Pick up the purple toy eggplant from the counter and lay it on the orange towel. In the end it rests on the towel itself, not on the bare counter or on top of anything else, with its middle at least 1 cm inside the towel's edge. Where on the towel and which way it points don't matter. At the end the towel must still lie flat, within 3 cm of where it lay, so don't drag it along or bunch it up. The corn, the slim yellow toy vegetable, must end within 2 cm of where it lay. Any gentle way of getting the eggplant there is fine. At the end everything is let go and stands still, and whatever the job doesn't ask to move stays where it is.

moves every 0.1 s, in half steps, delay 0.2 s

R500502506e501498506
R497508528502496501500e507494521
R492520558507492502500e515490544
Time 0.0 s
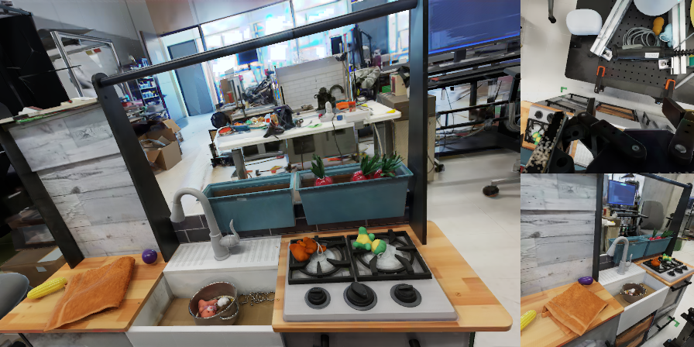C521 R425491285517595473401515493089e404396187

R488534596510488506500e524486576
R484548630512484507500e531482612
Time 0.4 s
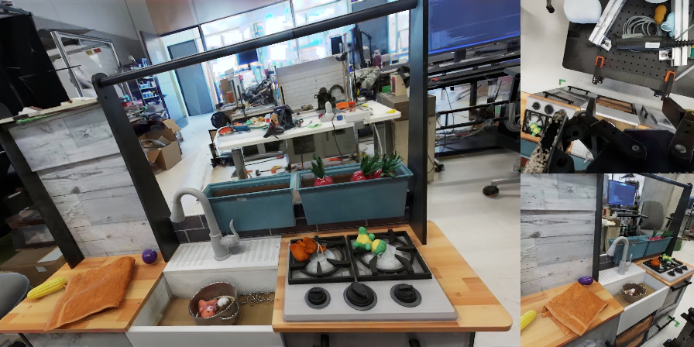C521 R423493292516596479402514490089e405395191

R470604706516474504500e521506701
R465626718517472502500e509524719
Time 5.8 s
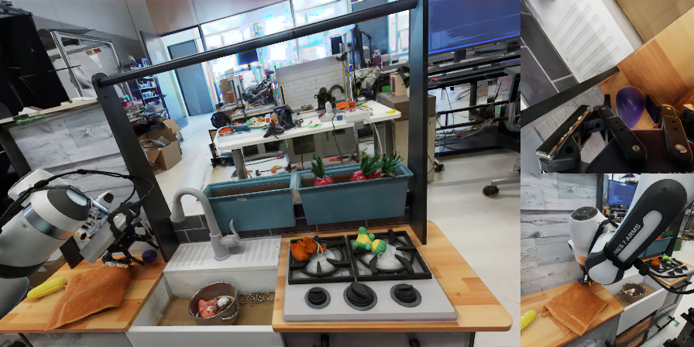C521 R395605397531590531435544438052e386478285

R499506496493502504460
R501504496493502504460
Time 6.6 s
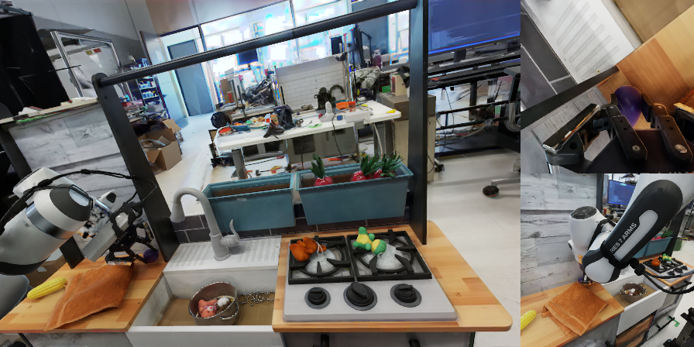C521 R395606398530591528433541438036e387479286

R501504496
R501504496
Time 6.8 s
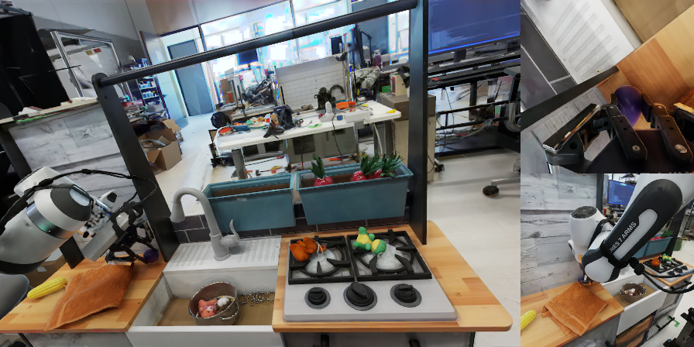C521 R395606398530591528433541438036e387480286

R501504496
R501504496
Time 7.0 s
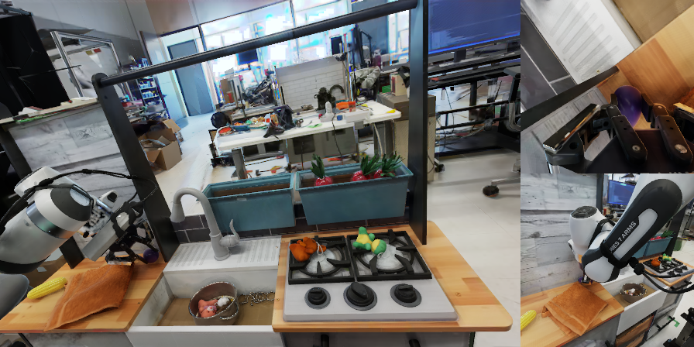C521 R395606398530591528433541438036e387479286

R499504496
R501504496
R499504496
R499504496
R499504496
R499504496
R499490496
R499476494
R493452489495498503490
R489432482492498508490
R476414463487500514490
R465402443482500517490
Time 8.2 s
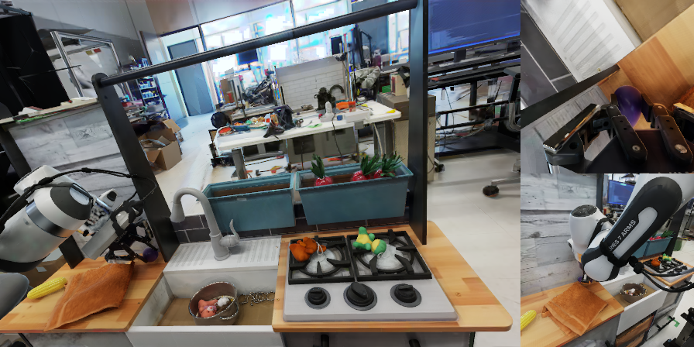C521 R395605398529591528433540438036e388478286

R451408422478500518490
R441420408478500518490
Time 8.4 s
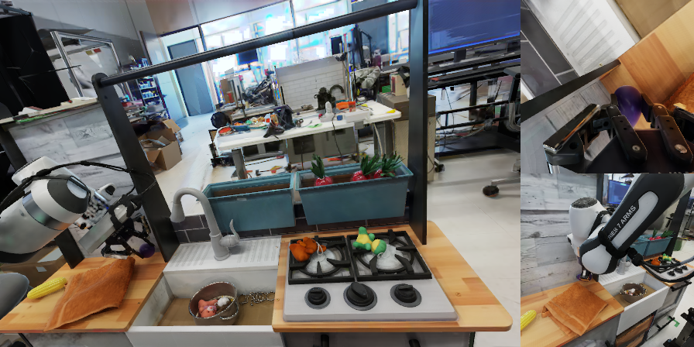C521 R393600398526593527432537437036e388474286

R453442415481500513490
R451460407481500513490
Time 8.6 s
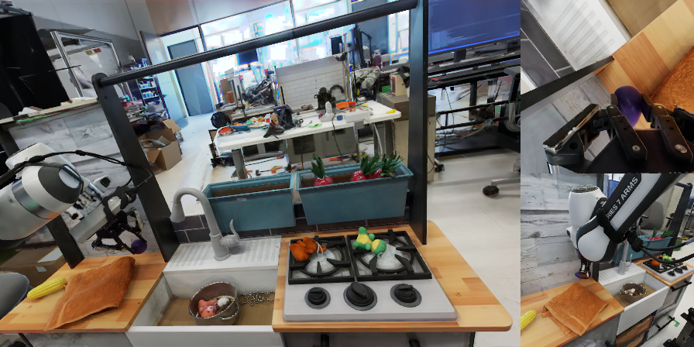C521 R391596397523594524431533436036e389469286

R450472403481500513490
R462480417484500510490
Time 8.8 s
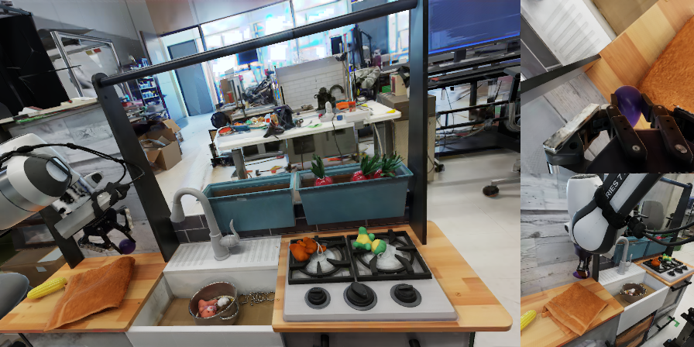C521 R385591392518597519429526434036e389461285

R462486417486500510490
R460492417486500510490
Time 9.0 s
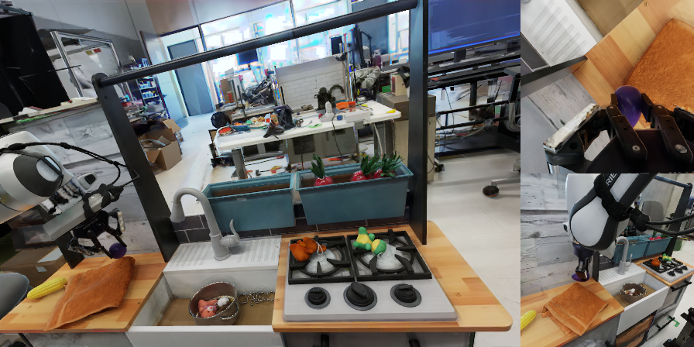C521 R381590387514598515428521434036e389458284

R472492431490500509490
R476502438493500504490
